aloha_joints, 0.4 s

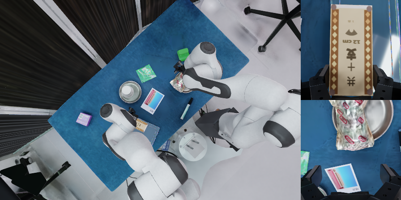R joints 11 -13 -10 -155 25 140 25, 391 -190 162, -1 31 -95, -100 -4 0, 80. L joints -17 13 10 -140 -16 137 119, 404 176 55, -29 -12 -95, -38 93 0, 53. Camera 312 105 1496, 8 -6 -99, -67 -74 0
[-0.303, 0.232, 0.173, -2.451, -0.281, 2.387, 2.075, 0.62, 0.195, -0.228, -0.171, -2.709, 0.438, 2.437, 0.437, 0.94]

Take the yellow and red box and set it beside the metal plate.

[-0.427, 0.019, 0.107, -2.523, -0.347, 2.388, 1.491, 0.15, 0.195, -0.228, -0.171, -2.709, 0.438, 2.437, 0.437, 0.94]
